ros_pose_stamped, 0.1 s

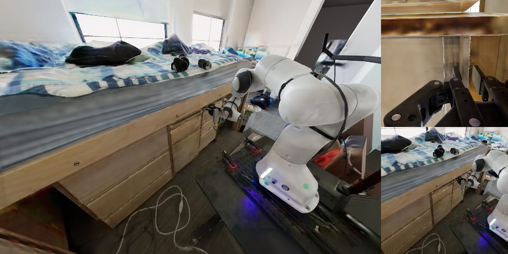R 769 -262 -450, 97 22 -12, 12 1 99, 21. Camera -48 488 111, 66 -46 -59, -54 -84 4
pose: {position: {x: 0.7691, y: -0.2616, z: -0.4497}, orientation: {x: 0.473, y: 0.582, z: 0.521, w: 0.408}}
gripper: {position: 0.0214}

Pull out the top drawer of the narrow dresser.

pose: {position: {x: 0.7725, y: -0.2509, z: -0.4517}, orientation: {x: 0.468, y: 0.586, z: 0.523, w: 0.405}}
